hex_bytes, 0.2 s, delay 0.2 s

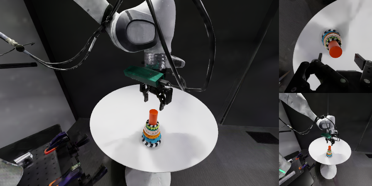R 58 256 352, 0 100 1, -69 -1 72, 82. Camera 488, -1 48 87, 100 1 0

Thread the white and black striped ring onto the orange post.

7FB7FC7FC800800800133
